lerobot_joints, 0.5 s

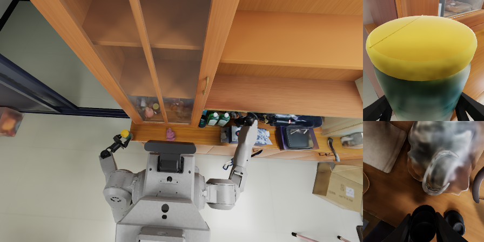R joints 0 -25 -18 94 42 -45 79, 528 -478 49, 36 18 -91, 49 -87 3, 28. L joints -30 8 35 -99 9 -6 66, 343 424 22, 80 -55 -26, -57 -83 0, 67. Camera 51 -44 1274, 34 2 -94, 6 -100 0
{"right_j1.pos": 0.3, "right_j2.pos": -25.2, "right_j3.pos": -17.6, "right_j4.pos": 93.6, "right_j5.pos": 42.3, "right_j6.pos": -45.4, "right_j7.pos": 78.6, "right_grip.pos": 31, "left_j1.pos": -30.1, "left_j2.pos": 8.2, "left_j3.pos": 35.3, "left_j4.pos": -99.0, "left_j5.pos": 9.4, "left_j6.pos": -5.8, "left_j7.pos": 65.9, "left_grip.pos": 74}

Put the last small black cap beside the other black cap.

{"right_j1.pos": -4.4, "right_j2.pos": -33.1, "right_j3.pos": -8.7, "right_j4.pos": 87.2, "right_j5.pos": 46.6, "right_j6.pos": -39.2, "right_j7.pos": 86.2, "right_grip.pos": 10, "left_j1.pos": -30.1, "left_j2.pos": 8.2, "left_j3.pos": 35.3, "left_j4.pos": -99.0, "left_j5.pos": 9.4, "left_j6.pos": -5.8, "left_j7.pos": 65.9, "left_grip.pos": 29}
